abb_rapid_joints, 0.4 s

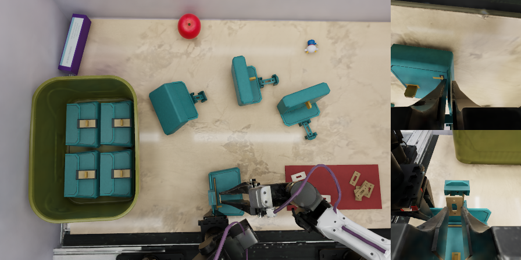R joints 46 105 41 55 -48 -7, 208 94 129, -9 99 -11, 100 9 -1, 20. L joints -60 77 43 -50 -2 116, 152 117 64, 7 -8 -99, -7 99 -9, 3. Camera 307 199 870, 12 -4 -99, -1 -100 4
T_ROB_R: MoveAbsJ [46.4,105.2,40.8,55.3,-48.1,-7.2], vmax, fine, tool0;
T_ROB_R: g_MoveTo 19.6;
T_ROB_L: MoveAbsJ [-59.5,76.5,42.8,-49.6,-1.8,116.2], vmax, fine, tool0;
T_ROB_L: g_MoveTo 2.9;

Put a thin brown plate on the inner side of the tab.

T_ROB_R: MoveAbsJ [47.9,107.5,42.5,55.4,-45.5,-6.7], vmax, fine, tool0;
T_ROB_R: g_MoveTo 0.0;
T_ROB_L: g_MoveTo 0.0;
